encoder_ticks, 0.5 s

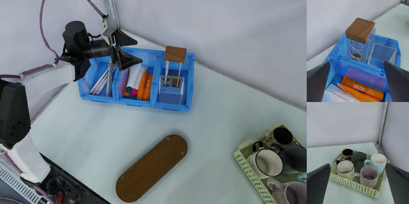R joints 18 14 39 -16 25 -4, 201 -321 356, 98 -14 16, -14 -99 1, 85. L joints 12 110 73 31 58 2, 522 276 234, 70 -71 -4, -71 -70 5, 85. Camera 149 -28 770, 38 24 -89, 52 -86 -2
2249,2202,2491,1865,2328,1999,85,2189,3299,2883,2396,2704,2070,85

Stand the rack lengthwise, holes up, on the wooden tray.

2249,2202,2491,1865,2328,1999,85,2144,3664,3440,1936,2917,2387,85
